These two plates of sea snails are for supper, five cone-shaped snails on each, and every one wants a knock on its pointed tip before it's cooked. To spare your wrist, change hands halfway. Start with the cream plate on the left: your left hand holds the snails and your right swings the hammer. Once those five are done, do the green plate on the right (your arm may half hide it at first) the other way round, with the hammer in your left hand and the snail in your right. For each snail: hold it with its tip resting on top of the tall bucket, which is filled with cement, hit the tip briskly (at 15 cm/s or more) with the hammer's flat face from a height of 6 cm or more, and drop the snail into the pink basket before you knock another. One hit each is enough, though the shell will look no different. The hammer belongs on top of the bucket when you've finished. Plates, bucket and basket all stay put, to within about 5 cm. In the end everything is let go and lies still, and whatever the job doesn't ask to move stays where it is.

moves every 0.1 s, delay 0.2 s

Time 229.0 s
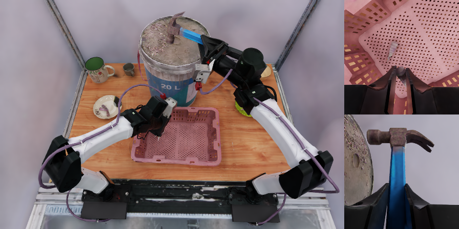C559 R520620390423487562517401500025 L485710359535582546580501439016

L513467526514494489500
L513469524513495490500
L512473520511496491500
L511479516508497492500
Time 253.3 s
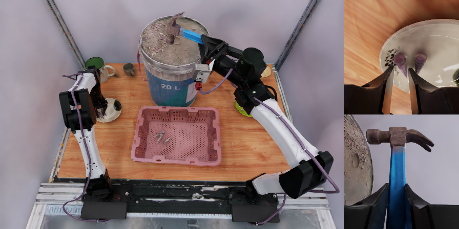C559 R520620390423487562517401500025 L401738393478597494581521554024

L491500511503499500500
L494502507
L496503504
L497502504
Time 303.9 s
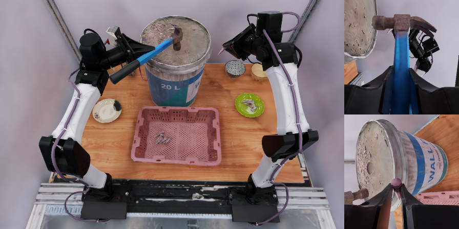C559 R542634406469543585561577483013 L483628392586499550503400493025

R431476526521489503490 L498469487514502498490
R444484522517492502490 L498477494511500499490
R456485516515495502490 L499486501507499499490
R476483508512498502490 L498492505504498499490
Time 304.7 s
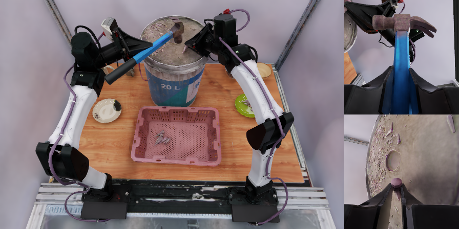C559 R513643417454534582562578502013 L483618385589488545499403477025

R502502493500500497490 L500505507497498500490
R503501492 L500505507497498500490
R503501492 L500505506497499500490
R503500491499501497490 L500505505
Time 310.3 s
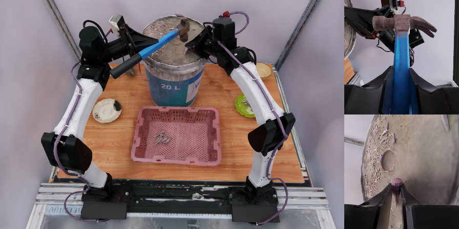C559 R514645416456535582565576502013 L487618390590490542498402481025

L499497500
L499498500
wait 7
L498497496
L496494492502500500490
L496494492
L497494492
L500518496495501501490
L501542501488501502490
L504576509479501504490
L506603517471501505490
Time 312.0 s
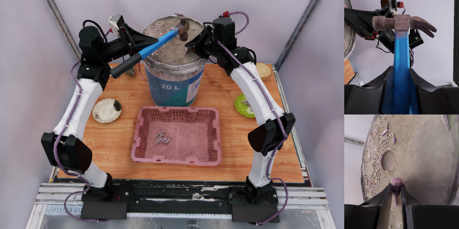C559 R514645416456535582565576502013 L487620390590490543498402481025

L505584515476501505490
L503556511484501503490
L500505500496501501490
L497469492506500499490
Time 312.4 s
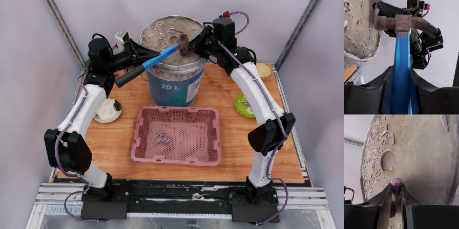C559 R514645416456535583565576502013 L487635392590498544500400494025

L486452487512497499490
L475438482518494499490
R499484500504500502490 L478451482515496499490
R499468501507500504490 L483469485509497500490
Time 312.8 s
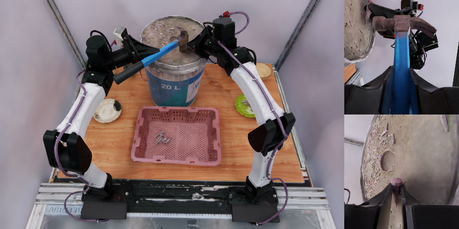C559 R514645416456536583565576502013 L486627391589493545499401487025

R505446491513499503490 L493486489504499500490
R511425482518498502490 L499498495
R524425463520496496490 L500502497
R535428444520495491490 L500502497
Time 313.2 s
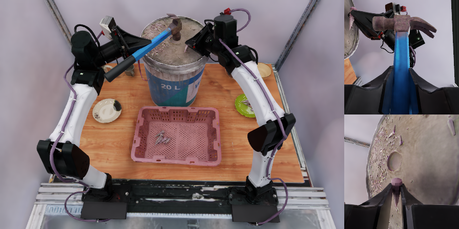C559 R514638415455530584564577507013 L482618389587488548499402478025

R540443426519492483490 L500502497
R540458418518491478490 L500502497
R523503432511490472490 L500502497
R505544451503489468490 L500502497
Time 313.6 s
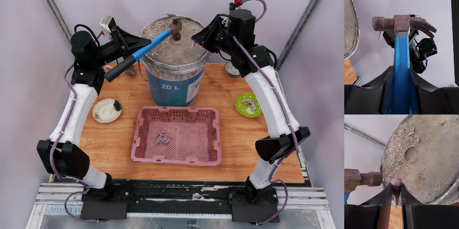C559 R521621396450522584571566525013 L482618389587488548499403478025

R488578471495490467490 L500502497
R480591483492490467490 L500502497
R484589485493492469490 L500502498
R489577482497493472490 L500503500
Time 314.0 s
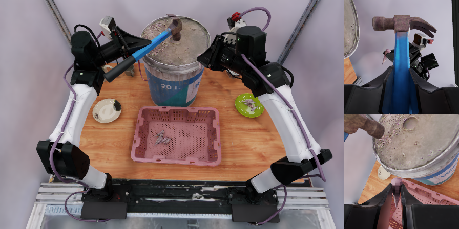C559 R519638381447539575582544535013 L481618388587488547499403478025

R494570478499493473490 L500504501
R497565475501492474490 L500504502
R501560476504491476490 L500504503
R504560478505491478490 L500504503
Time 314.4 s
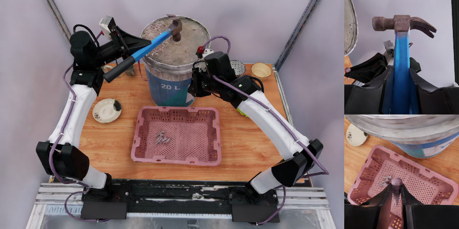C559 R513668372453564561587523543013 L482617387588488547499403477025

R505558488507494484490 L500504503
R503555497508497490490 L500503502
R502539506509500497490 L500503502
R499525512510502502490 L500502502
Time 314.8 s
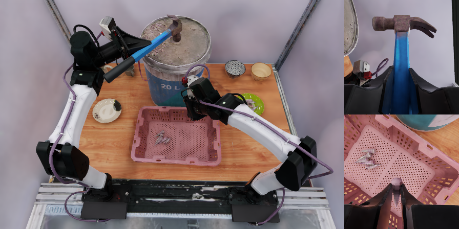C559 R514694362463576552585505553013 L482618387588488547499402478025

R495502515511503505490 L500501502
R494489516511503506490
R495482515510503505520
R496482512509503504520
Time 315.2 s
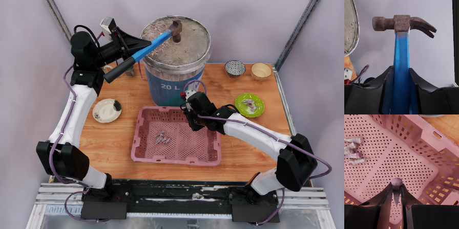C559 R515704361464576553584503554013 L482618387588489547499402478025

R499485510507503503518
R499486509506503503500
R499488507505503503500
R500491505504502502500
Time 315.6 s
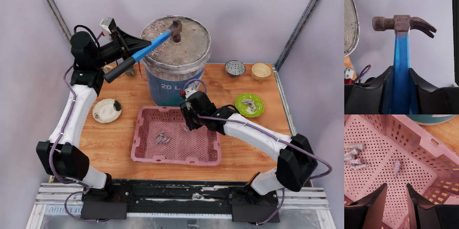C559 R514702363462573557585502553032 L482618387588489547499402478025

R500495503
R514498508501505502500
R527499513500509503500
R552498521501516505500
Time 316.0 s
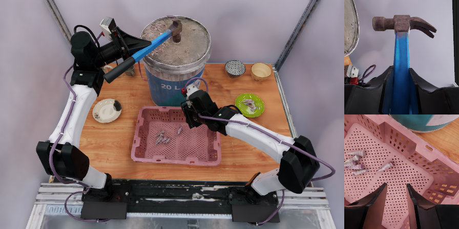C559 R514699365462570561585501552032 L482618387588489547499402478025

R570496527502522507500
R579499528504526508500
R578501527505527509500
R575509528505527510515
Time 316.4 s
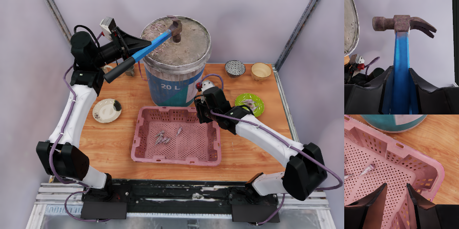C559 R534698372474566570594503533032 L482618387588489547499402478025

R574515529506529511515
R573521531508530511511
R570524531510530511500
R570526531513531511500
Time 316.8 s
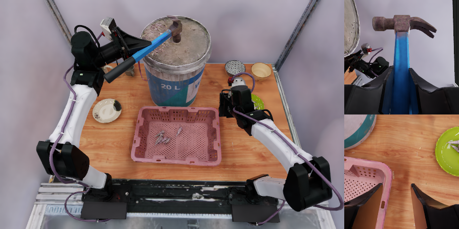C559 R560702380494561579600507502046 L482619388588489547499402479025

R571530532514533511500
R571532525514533510500
R570529519515532509500
R558518512515526507500
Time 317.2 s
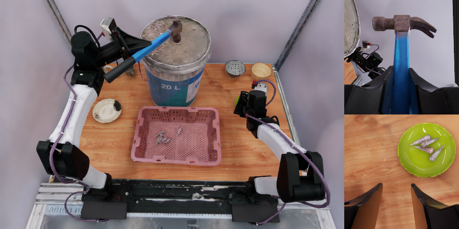C559 R582713386517554583594515471046 L482619388588489547499402479025

R547510509514521506500
R527502507511513504500
R514500506507507503500
R506502504503504503500
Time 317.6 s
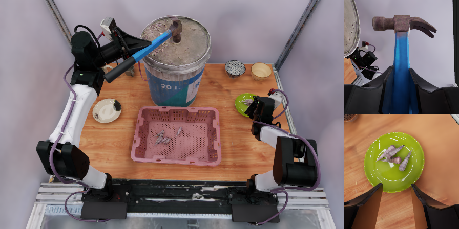C559 R597718388534545583585523453046 L482619388588489547499402479025

R504506501501503503500
R504509499499502503500
R504509499499502503500
R503510498498501502500
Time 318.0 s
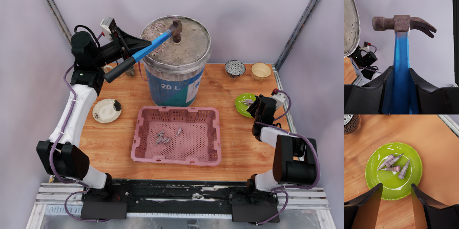C559 R598716389535541584584526452046 L482619388588489547499402479025

R501508498
R500504499
hold
hold
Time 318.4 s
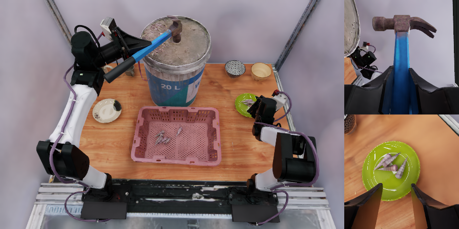C559 R599718389536543583583526450046 L482619388588489547499402479025

hold
R498500501
hold
hold
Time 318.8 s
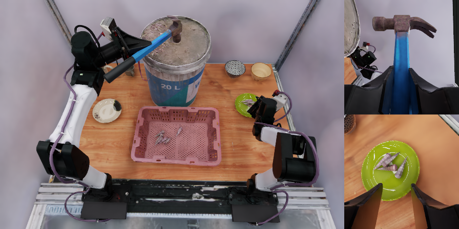C559 R599718389536543583583527450046 L482619388588489547499402479025

hold
hold
R502505511498502501484
R504510522496505502484
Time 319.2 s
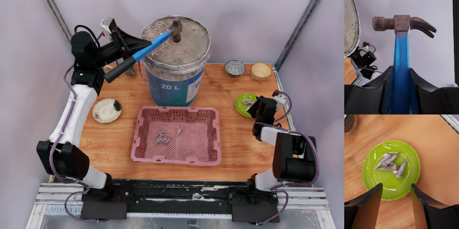C559 R599718389535543583583527451046 L482619388588489547499402479025

R505518532494507503488
R507520537494508502500
R505522524493507501500
R502524512492505501500
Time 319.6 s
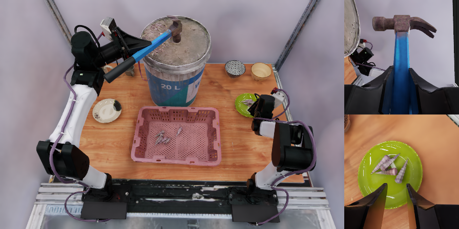C559 R601724396537549579580526446031 L482619388588489547499402479025

R499520503493503500500
R499516503494503500500
R499513504495502499495
R498510505496502499495
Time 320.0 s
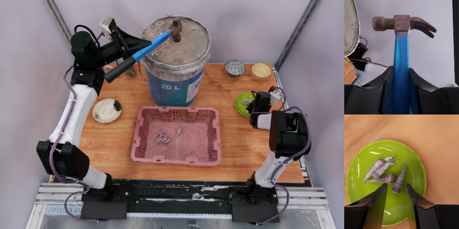C559 R601733398538555574578524442031 L482618388588489547499402479025

R498505504497501499500
R498504502497501499500
R498504500497501500500
R497504500497501500500
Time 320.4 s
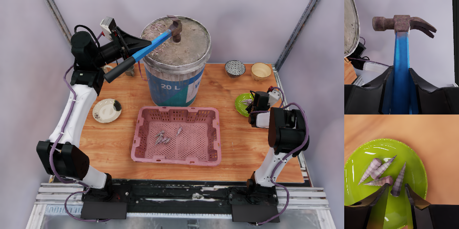C559 R602734400539556573578523441026 L482618388588489547499402479025

R497504499497501500500
R498504499497501500500
R498504499497501500500
R498504498
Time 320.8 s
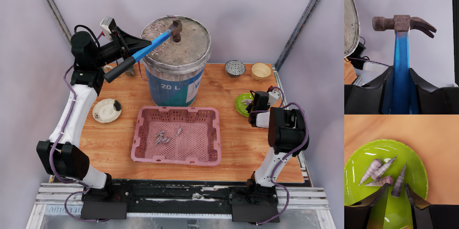C559 R602734400539556573578523441026 L482618388588489547499402479025

R498503497
R498503497
R499503497
R499503497
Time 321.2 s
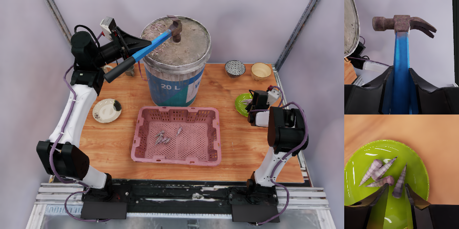C559 R601734400540556572577522440026 L482618388588489547499402479025

R499503497
R498505496
R498506495498499500500
R498506495498499500474
R498506495498499500474
R498505496498499500484
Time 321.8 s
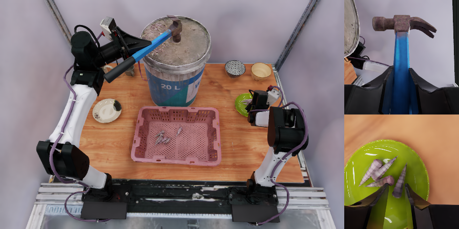C559 R601735400540557572577521440017 L482618388588489547499402479025

R498505496498499500485
R498505496498499500485
R498504496498499500485
R498504496
R498504496
R498504497
R498504497
R498504497
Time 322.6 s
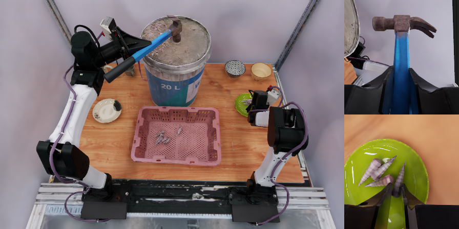C559 R601735400541557572577521440016 L482618388588489547499402479025

R499504497
R499504497
R499504497
R499504497
R499503497
R500503498
R500503498
R500503498
R500503498
R500503498
R500503498
R500502498
R500502498
R500502498
R500495498501500500490
R500488498503500500490
R500476498506500499490
R500464500509500499490
R494442518514498504490
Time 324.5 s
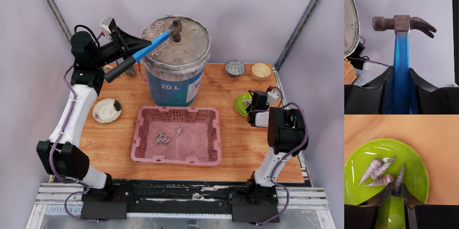C559 R600735399540557572577521440016 L482618388588489547499402479025

R488420536520497509490
R480398558525496516490
R473378575531496521490
R467366575532495525490
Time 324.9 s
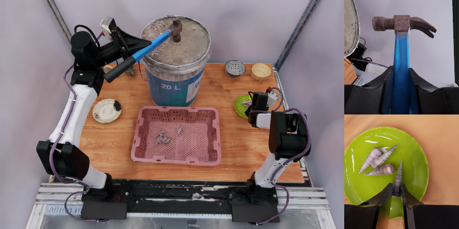C559 R596731397532564570579523443014 L482618388588489547499402479025

R464366565530495528490
R462366549526495529490
R461363540524494530490
R460360528523494530490
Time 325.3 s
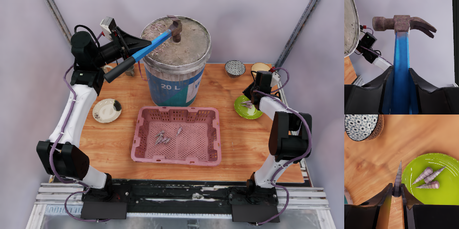C559 R586708414513560579573548452014 L482618388588489547499402479025

R459358518521493530490
R460360505519493530490
R460359496518493530490
R461361485517493530490
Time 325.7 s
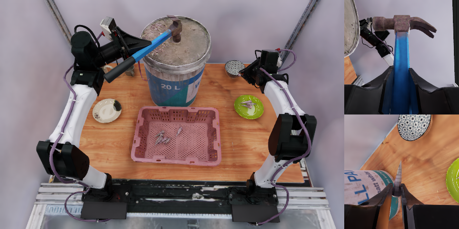C559 R574682419492556582560569459014 L482618388588489547499402479025

R461363476516492529490
R460367467514491529490
R458369460514491529490
R450379455512489530490
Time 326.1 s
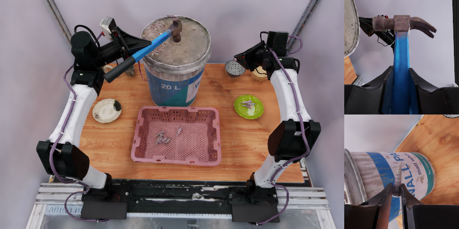C559 R563656415472552581543582462014 L482618388588489547499402479025

R443390453509488531490
R433411460508488531490
R428425470508489530490
R427447482508491526490
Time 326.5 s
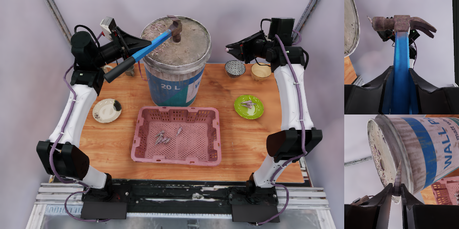C559 R546638404450546574524589461014 L482618388588489547499402479025

R430458493510494524490
R438463498512497522490
R444462500514499522490
R464462504515502518490
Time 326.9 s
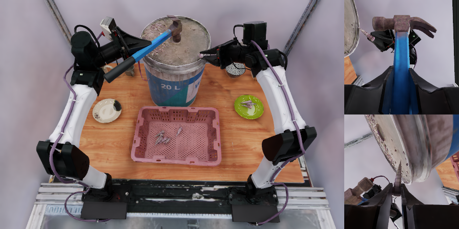C559 R520644397433546558515585449014 L482618388588489547499402479025

R480472505512504514490
R494479507510505509490
R501486508507506506490
R503491508505505504490
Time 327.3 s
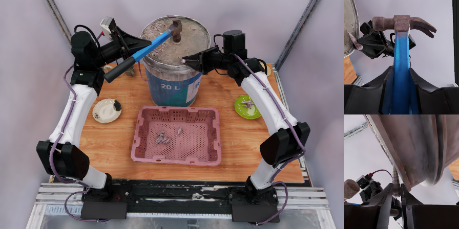C559 R510646397428539557507587451013 L482618388588489547499402479025

R503497508503505503490
R504496508503505502490
R504495508502505502490
R505493508502506501490
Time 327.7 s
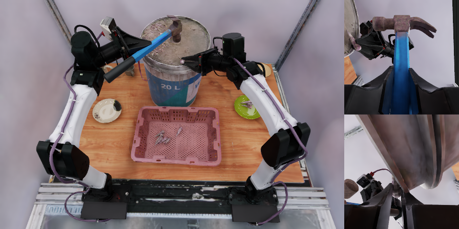C559 R509647397427536558506588453013 L482618388588489547499402479025

R505493508502506501490
R505493508502506501490
R505493508502506501490
R505494508502505501490
R505495507502505500490
R505495507502504500490
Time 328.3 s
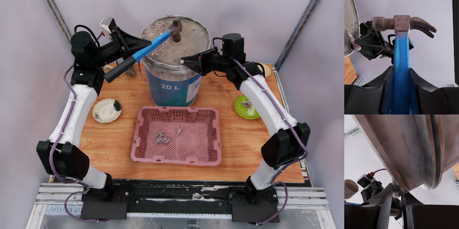C559 R509647397427536558505588452013 L482618388588489547499402479025

R505495507503504500490
R505495506503503500490
R505495505503503500490
R503495504503502500490
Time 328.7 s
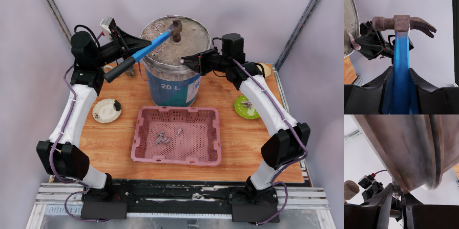C559 R509646397428536560504587451013 L482618388588489547499402479025

R503496503
R502496502
R501496501
R501496501
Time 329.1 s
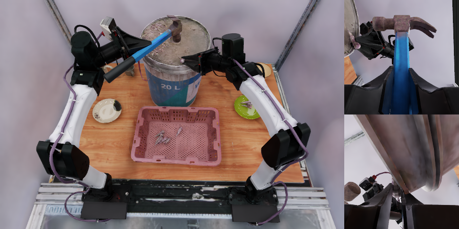C559 R509646398430536561503588452013 L482618388588489547499402479025

R501496501
R500496500
R500496500
R500496500
R500496500
R500496499
R499496499
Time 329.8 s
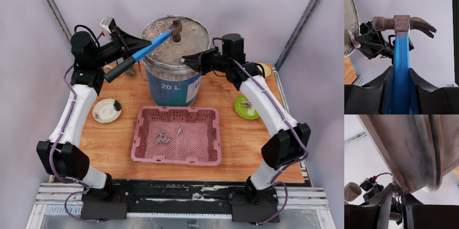C559 R510646398430536562503588452013 L482618388588489547499402479025

R498496498
R498496497
R497496497500497501490
R496496496500497501490
